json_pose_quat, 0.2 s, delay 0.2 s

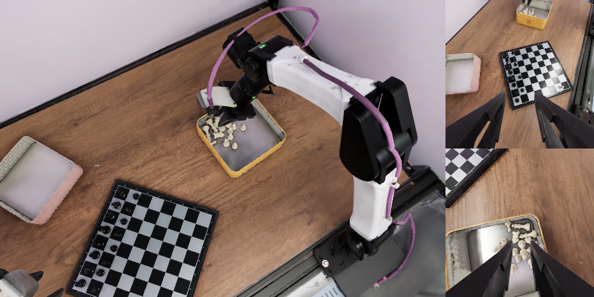R 429 -179 86, 9 52 -85, 99 -15 1, 26. L 258 272 204, 27 -61 -75, -91 -42 1, 44. Camera 152 -9 750, 29 -19 -94, -52 -86 2
{"right": {"position": [0.429, -0.179, 0.086], "rotation": [0.177, -0.728, -0.627, -0.213], "gripper": 0.026}, "left": {"position": [0.258, 0.272, 0.204], "rotation": [0.197, 0.790, -0.500, 0.297], "gripper": 0.044}}

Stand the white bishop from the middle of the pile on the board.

{"right": {"position": [0.430, -0.196, 0.077], "rotation": [0.174, -0.738, -0.623, -0.194], "gripper": 0.027}, "left": {"rotation": [0.198, 0.790, -0.500, 0.296], "gripper": 0.043}}
